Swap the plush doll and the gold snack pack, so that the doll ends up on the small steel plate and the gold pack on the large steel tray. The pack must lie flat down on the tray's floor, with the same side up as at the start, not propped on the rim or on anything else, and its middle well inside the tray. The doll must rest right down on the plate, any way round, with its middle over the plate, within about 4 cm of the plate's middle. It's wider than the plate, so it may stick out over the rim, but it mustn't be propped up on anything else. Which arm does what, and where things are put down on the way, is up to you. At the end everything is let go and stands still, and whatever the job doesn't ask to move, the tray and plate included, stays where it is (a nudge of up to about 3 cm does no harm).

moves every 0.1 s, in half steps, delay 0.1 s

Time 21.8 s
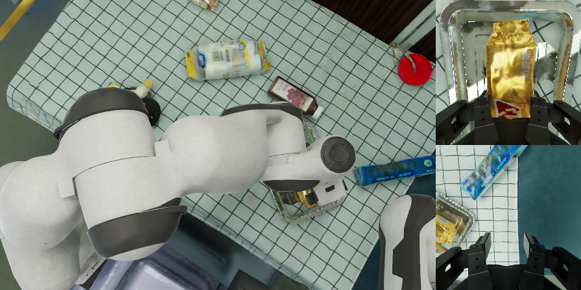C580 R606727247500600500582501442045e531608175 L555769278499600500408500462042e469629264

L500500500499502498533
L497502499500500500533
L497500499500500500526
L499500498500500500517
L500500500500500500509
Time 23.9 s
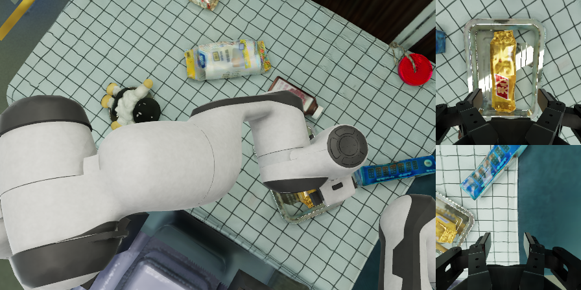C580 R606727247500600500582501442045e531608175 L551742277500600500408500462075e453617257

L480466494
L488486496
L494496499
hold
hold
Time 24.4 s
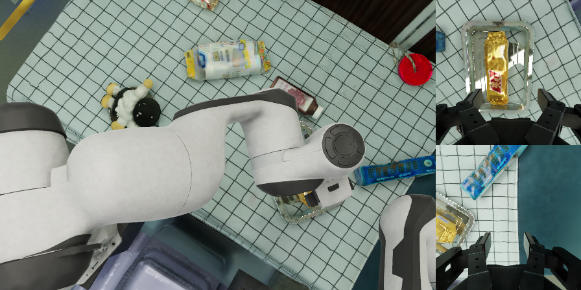C580 R606727247500600500582501442045e531608175 L548736276500600500408500462075e447614254

hold
hold
hold
hold
hold
hold
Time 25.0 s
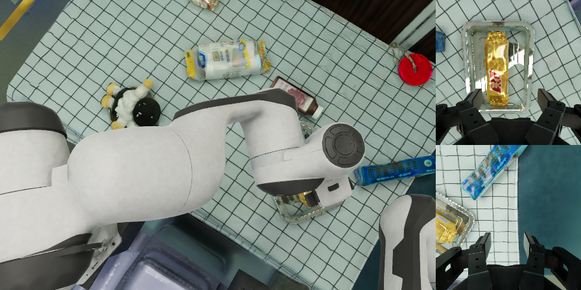C580 R606727247500600500582501442045e531608175 L548736276500600500407500462075e448614255

hold
hold
hold
hold
hold
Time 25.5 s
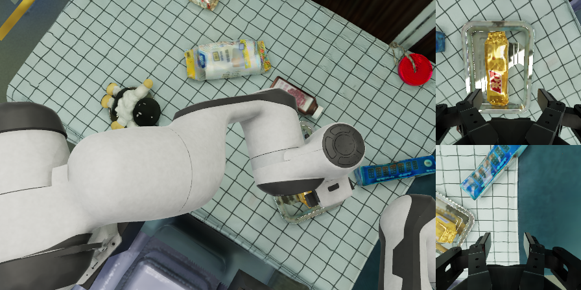C580 R606727247500600500582501442045e531608175 L548736276500600500407500462075e448614255

hold
hold
hold
hold
hold
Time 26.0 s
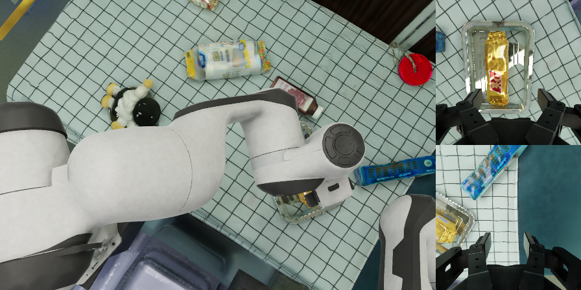C580 R606727247500600500582501442045e531608175 L548736276500600500407500462075e448614255

done
